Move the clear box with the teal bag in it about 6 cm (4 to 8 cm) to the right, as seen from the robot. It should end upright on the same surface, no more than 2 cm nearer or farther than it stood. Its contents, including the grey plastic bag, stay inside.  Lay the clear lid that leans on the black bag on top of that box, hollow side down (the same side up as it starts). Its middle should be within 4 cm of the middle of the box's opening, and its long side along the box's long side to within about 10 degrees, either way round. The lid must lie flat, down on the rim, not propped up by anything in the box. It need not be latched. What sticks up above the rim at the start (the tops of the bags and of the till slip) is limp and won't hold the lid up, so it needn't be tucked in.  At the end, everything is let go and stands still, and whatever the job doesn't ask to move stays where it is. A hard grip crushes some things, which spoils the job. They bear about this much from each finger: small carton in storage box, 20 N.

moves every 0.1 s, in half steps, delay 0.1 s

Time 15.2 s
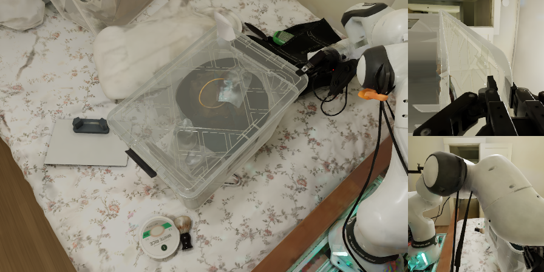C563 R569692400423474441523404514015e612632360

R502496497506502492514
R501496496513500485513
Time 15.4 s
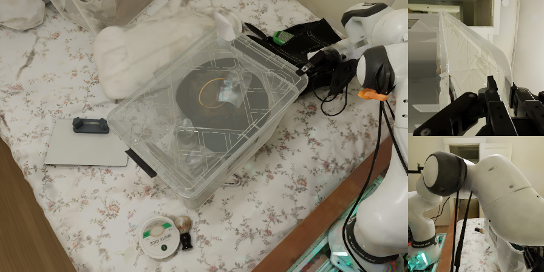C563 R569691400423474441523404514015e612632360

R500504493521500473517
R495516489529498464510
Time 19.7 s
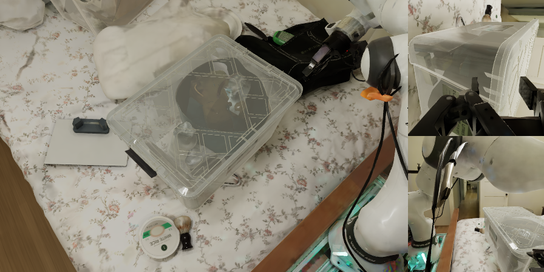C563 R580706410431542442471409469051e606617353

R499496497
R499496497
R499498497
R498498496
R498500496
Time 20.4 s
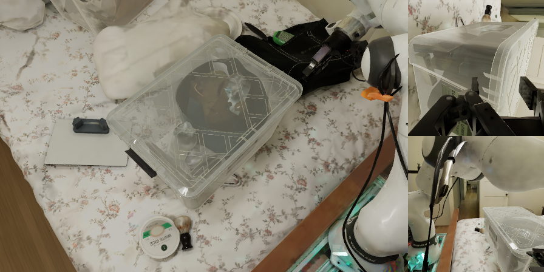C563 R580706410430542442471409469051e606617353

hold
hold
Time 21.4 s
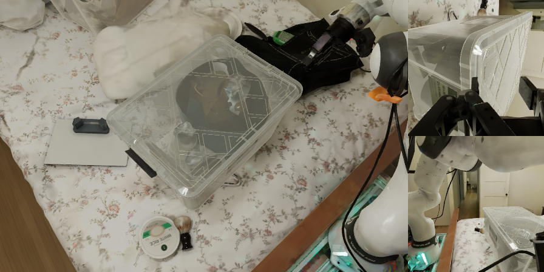C563 R576692411430547446464412470051e605607345

R351452381492550458500
R346468370491556456508
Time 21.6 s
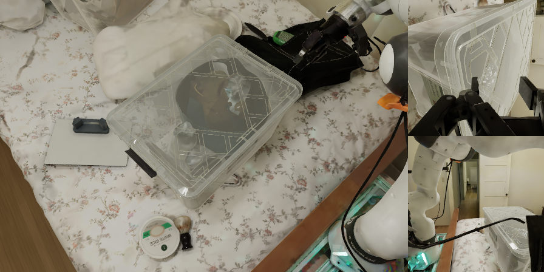C563 R566688407430554453452416474051e602597334

R351478366492558454508
R358484374491560453510
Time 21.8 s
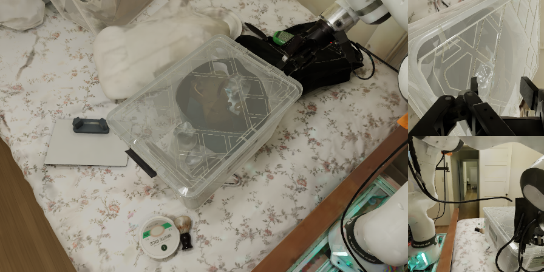C563 R553687399431562462440422482056e602588320

R365484382494562452500
R370486396495562451507
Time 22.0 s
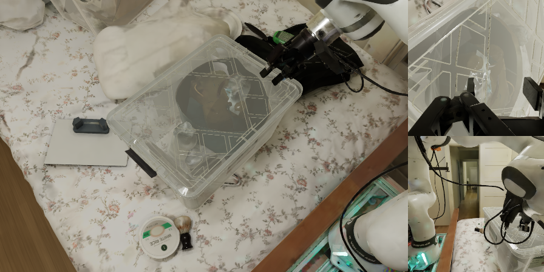C563 R542686390435570470429430492062e605583307

R374486408495562451500
R371488416495562451508
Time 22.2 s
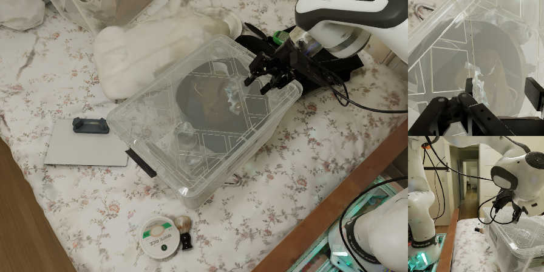C563 R531686382441578479420440503065e608580297

R367490422495562451505
R365492428495560453508
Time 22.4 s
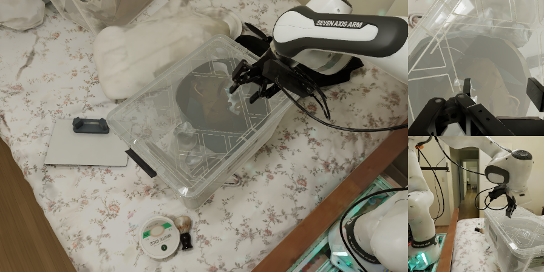C563 R521685374449585486414451515070e609579291

R399494454496546466505
R396496457495544468500
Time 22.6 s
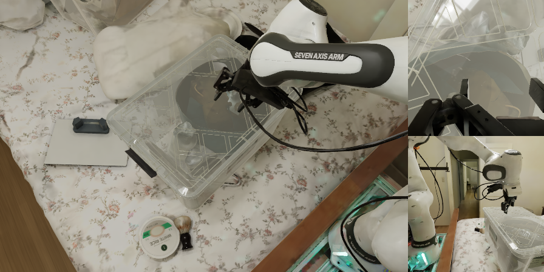C563 R511685367458590492411461525074e608579289

R427498483494534477500
R400498474495538472500
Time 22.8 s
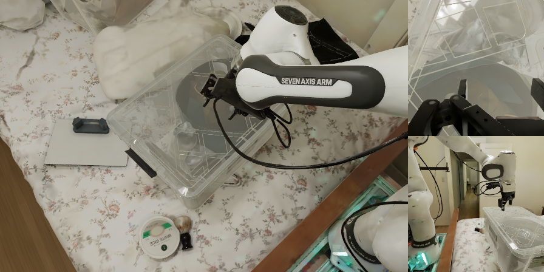C563 R505685362464593495411468533076e606579288

R372502457494540469500
R342508437493544464506
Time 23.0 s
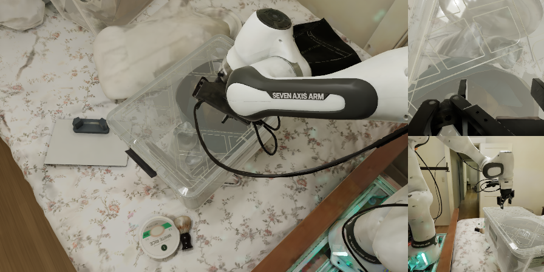C563 R500684360470595499412473539076e604579288

R325514423491548460506
R323522422488548461508
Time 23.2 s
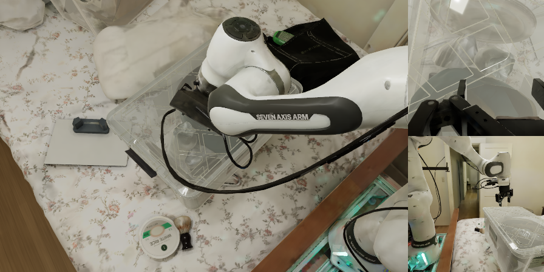C563 R490684353477597502414479547080e598580291

R324528428490548462500
R329538431491540467505
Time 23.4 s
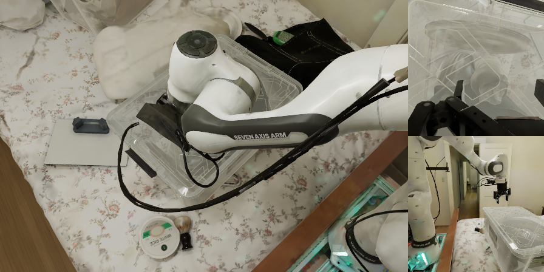C563 R478684344486599503418487555084e590582294

R335546430492534473500
R353564432493526481500
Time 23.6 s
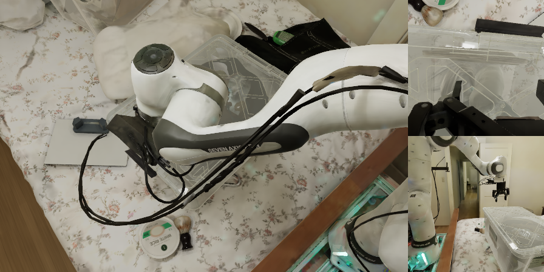C563 R467686337493600503422493562087e580586298

R370576435493520486500
R403572451495514489500
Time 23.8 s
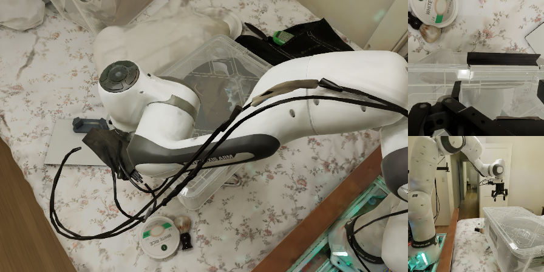C563 R456690330496600502424495565087e571591301

R429562466494512491500
R456538490496512492500
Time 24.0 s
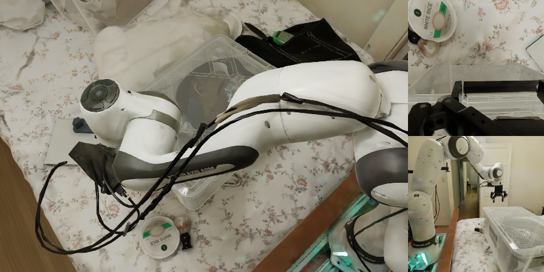C563 R450696325497600501424497565087e565595302

R473518504497512493500
R484506513497510493500
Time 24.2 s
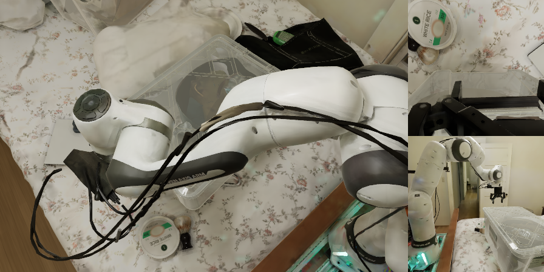C563 R447699322498600501425498566087e562598302

R491502513497510493500
R494504513497510493500
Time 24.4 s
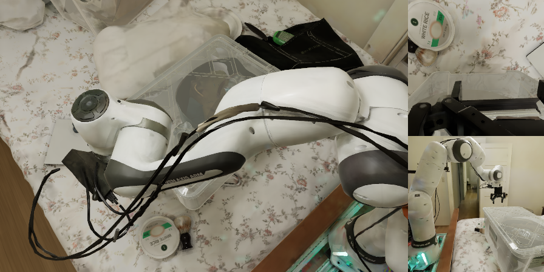C563 R446699323497600501425497566087e561598302

R495506511497510493500
R495506511498508496500
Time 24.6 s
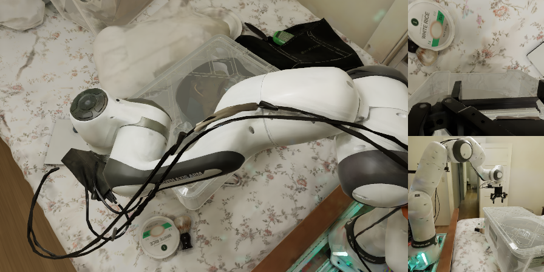C563 R446699323498600501426498567087e561599302

R493504510
R494500508
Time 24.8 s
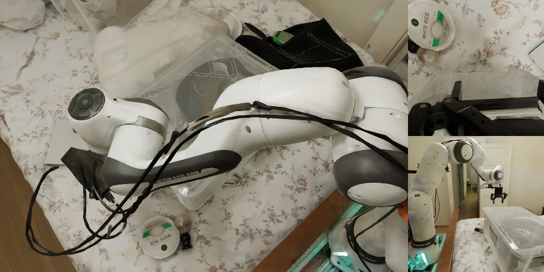C563 R446700323500600500427500569087e560600303

R497496505
R499494502
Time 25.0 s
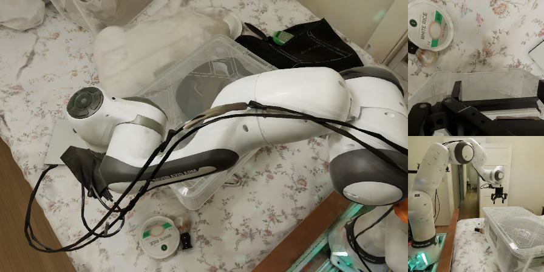C563 R445700324500600500428500569087e559600303

R501496498
R502498497
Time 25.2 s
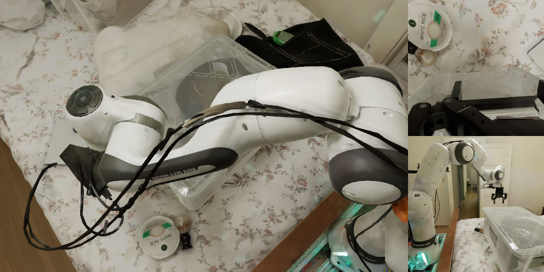C563 R445700325500600500428500569087e559601304

R505500496
R504500498
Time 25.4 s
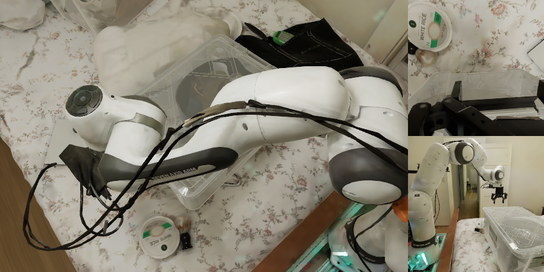C563 R445700324500600500428500569087e559600304

R506500499
R506500499
R506500499
R506500499
R499520502
R493542507
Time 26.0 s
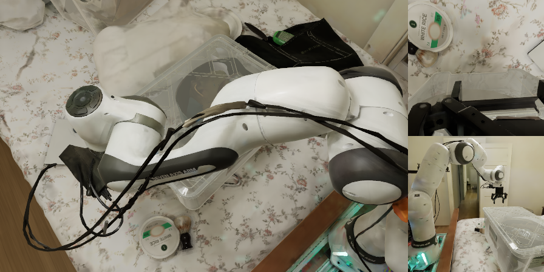C563 R445700324500600500428500569087e559601304

R491562511
R484578513
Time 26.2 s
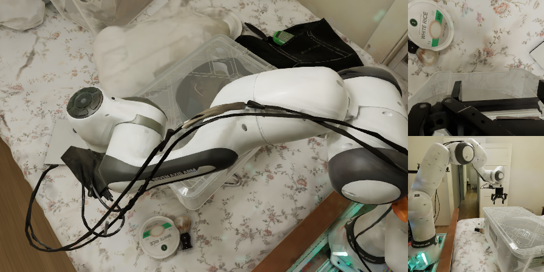C563 R446702324501600500428501569087e558601304

R493576522
R504568529
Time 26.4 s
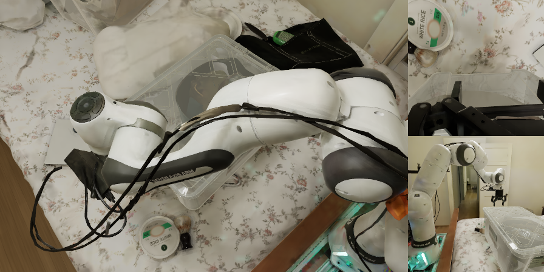C563 R446707325502600499428502569087e557603305

R514544536
R524524540
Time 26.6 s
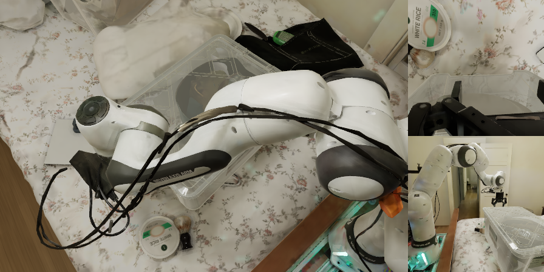C563 R447712326502600499428502570087e556604306

R529508539
R533500537
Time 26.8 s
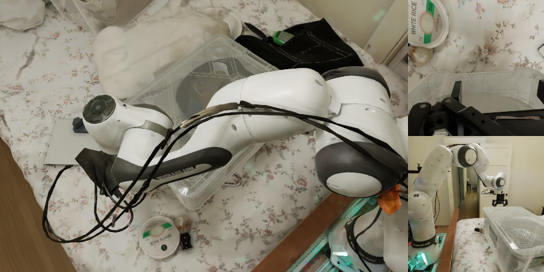C563 R448714329501600499429502570087e557604307

R547498541
R560498547
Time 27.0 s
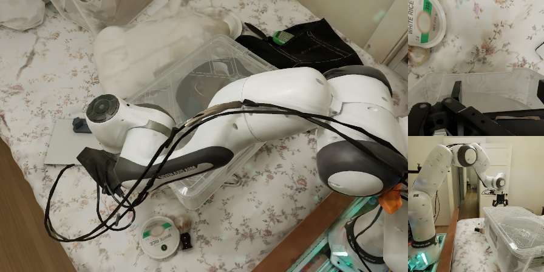C563 R448715329500600499428500570087e557603307

R570498554
R575498557
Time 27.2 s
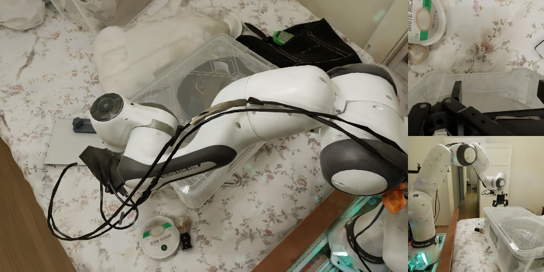C563 R450714331499600500428500570087e558602307

R577498557
R579498555
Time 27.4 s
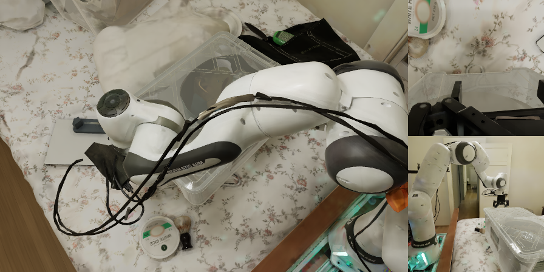C563 R453714333499600500428499569087e560601308

R576498551
R574498547
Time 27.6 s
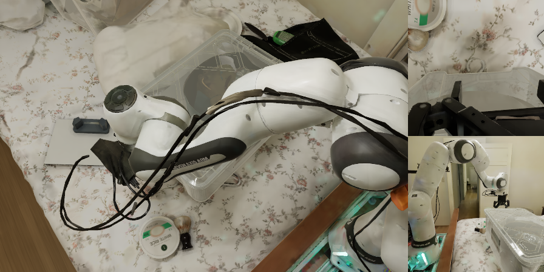C563 R456714336499600500428499569087e562599308

R561498539
R549500531
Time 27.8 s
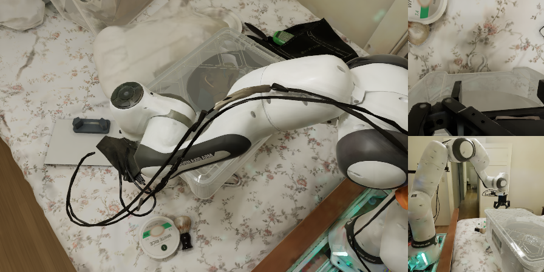C563 R459714338499600500428500569087e564598308

R519496515
R492494502
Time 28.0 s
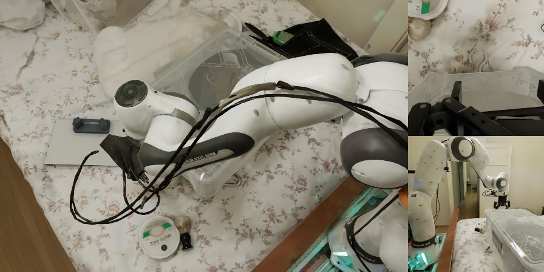C563 R461714339500600500428500569087e565597308

R467478488
R446462473
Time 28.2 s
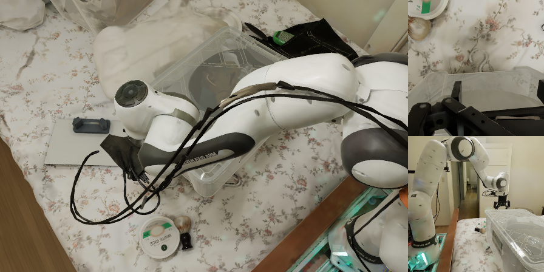C563 R461714338500600500428500569087e565597308

R439430466
R438406463
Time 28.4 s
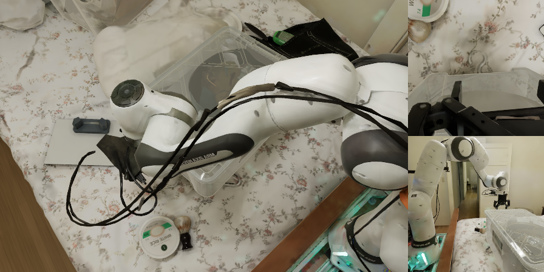C563 R458711337500600500427499569087e565597307

R450396474
R463392483
